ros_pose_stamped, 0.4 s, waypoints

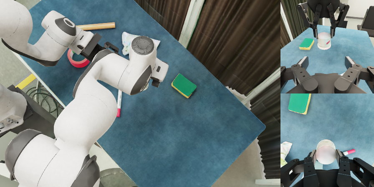R 501 -47 175, 0 0 -100, -86 -51 0, 43. L 449 56 168, 33 -84 -44, -93 -38 2, 83. Camera 247 -359 1364, 17 22 -96, 79 -61 0
right_pose: {position: {x: 0.5014, y: -0.0466, z: 0.1752}, orientation: {x: 0.869, y: -0.495, z: 0.002, w: 0.002}}
right_gripper: {position: 0.0427}
left_pose: {position: {x: 0.4493, y: 0.0562, z: 0.1679}, orientation: {x: 0.707, y: -0.468, z: 0.434, w: 0.303}}
left_gripper: {position: 0.0826}

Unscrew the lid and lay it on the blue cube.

right_pose: {position: {x: 0.4888, y: -0.0319, z: 0.1962}, orientation: {x: 0.871, y: -0.491, z: -0.002, w: 0.001}}
right_gripper: {position: 0.0027}
left_pose: {position: {x: 0.4752, y: 0.0049, z: 0.1522}, orientation: {x: 0.636, y: -0.441, z: 0.519, w: 0.363}}
left_gripper: {position: 0.0846}
